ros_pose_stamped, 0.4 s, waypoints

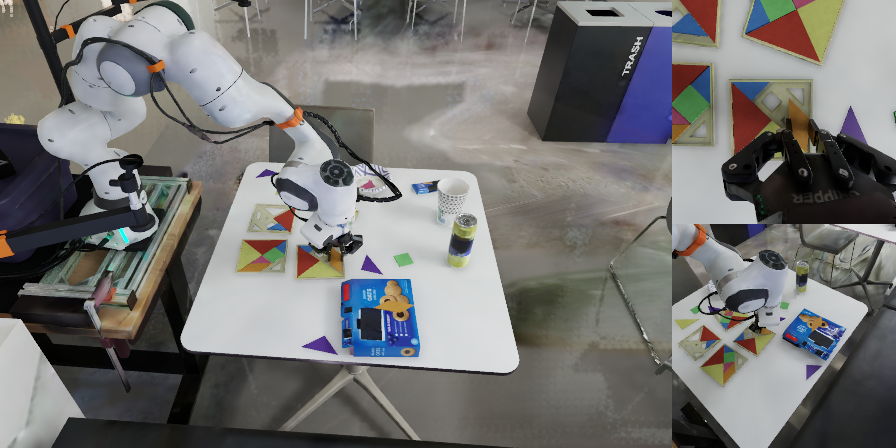R 573 -72 27, -4 27 -96, 100 9 -2, 29. Camera 650 -979 920, -6 76 -65, 100 8 0
pose: {position: {x: 0.5732, y: -0.0719, z: 0.0274}, orientation: {x: -0.670, y: -0.729, z: -0.088, w: 0.107}}
gripper: {position: 0.0288}

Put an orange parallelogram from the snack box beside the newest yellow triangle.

pose: {position: {x: 0.5773, y: -0.0806, z: 0.0251}, orientation: {x: -0.670, y: -0.729, z: -0.090, w: 0.108}}
gripper: {position: 0.0260}
